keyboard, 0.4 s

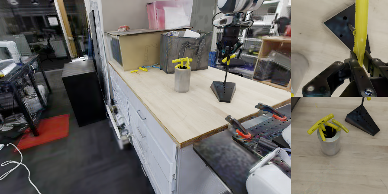R 441 231 828, 1 100 0, 63 -1 -78, 17. Camera 448, -3 47 88, 100 7 0

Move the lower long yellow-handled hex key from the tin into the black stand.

> a4 f13 s3 i1 l1 x17
